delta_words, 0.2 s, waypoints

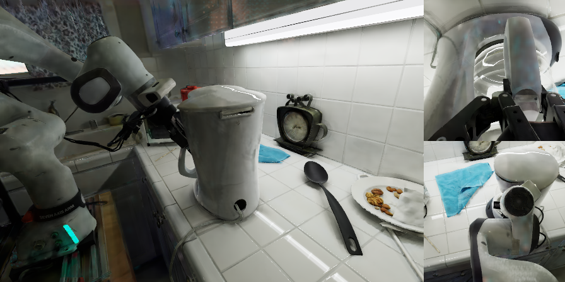R -80 242 557, 49 87 9, -18 0 98, 30. Camera 403, -4 37 93, 100 10 0

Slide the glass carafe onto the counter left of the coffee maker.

R right 2 up 1 near 1 tipaway 0 close 30
